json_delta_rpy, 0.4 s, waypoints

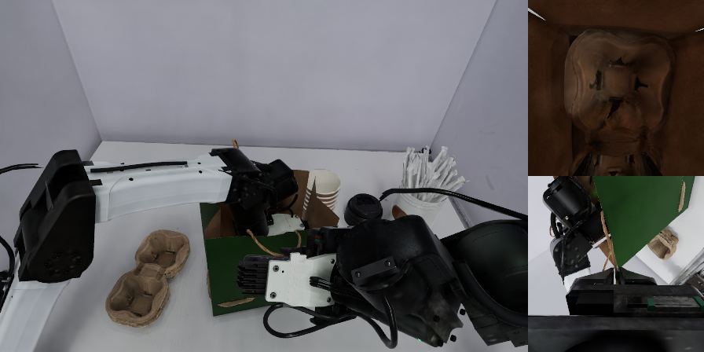R 108 -25 318, 63 60 -49, -65 7 -75, 4. L 250 7 98, 0 -19 -98, -95 -29 6, 35. Camera -149 14 676, 75 -1 -66, 2 -100 3

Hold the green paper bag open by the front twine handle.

{"right": {"position": {"x": -0.5, "y": 0.6, "z": 4.1}, "rotation": {"roll": 1.4, "pitch": 0.2, "yaw": 0.4}, "grip": 0.02}, "left": {"position": {"x": -1.9, "y": 6.6, "z": -5.7}, "rotation": {"roll": 2.0, "pitch": 0.6, "yaw": 0.2}, "grip": 0.35}}
